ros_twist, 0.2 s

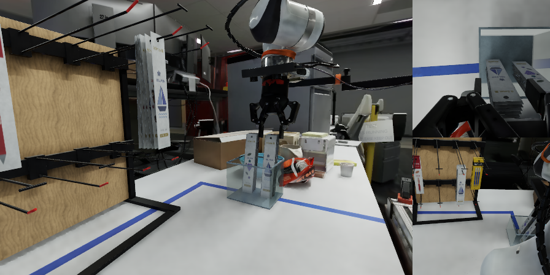R 361 -204 188, 1 20 -98, 100 -8 0, 53. Camera 191 398 267, 54 -83 -13, -84 -54 -2

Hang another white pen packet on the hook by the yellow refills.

twist: {linear: {x: 0.002, y: 0.001, z: 0.001}, angular: {x: 0.00, y: 0.00, z: 0.00}}
gripper: {position: 0.053}
